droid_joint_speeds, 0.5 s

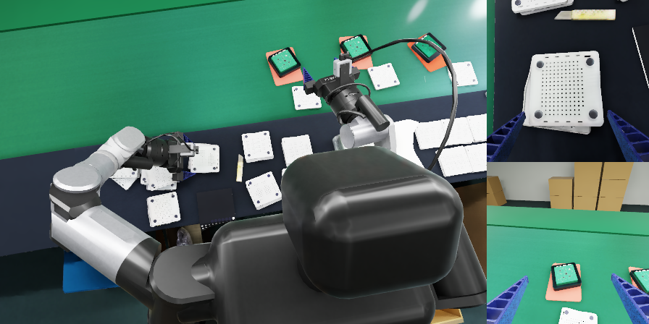R joints -10 -11 -3 -117 -18 45 -96, 535 -222 248, 95 15 -27, 16 -99 2, 103. L joints -64 65 -100 -71 -27 -41 31, 358 233 37, 0 -59 -81, -99 13 -9, 103. Camera 74 106 1022, 24 -5 -97, -17 -99 1

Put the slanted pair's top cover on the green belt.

[0.00, 0.00, 0.00, 0.00, 0.00, 0.00, 0.00, 0.00, 0.03, -0.11, 0.02, 0.19, 0.03, -0.10, 0.03, 0.00]
